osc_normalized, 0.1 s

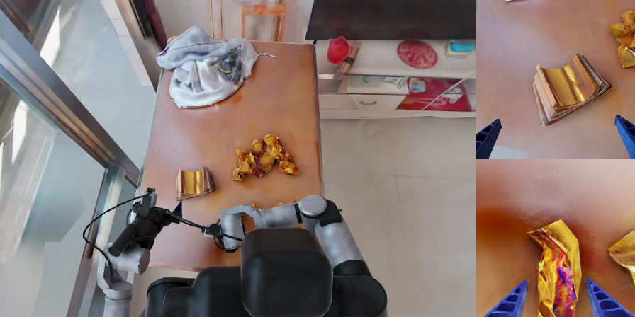R 231 81 18, 4 8 -100, 98 -19 2, 54. L 342 312 217, 78 -23 -58, -27 -96 3, 103. Camera 47 46 1258, 39 1 -92, -2 -100 -2

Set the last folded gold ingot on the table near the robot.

[-0.004, -0.007, 0.062, 0.000, 0.000, 0.000, -0.06, 0.000, 0.000, 0.000, 0.000, 0.000, 0.000, -1.00]
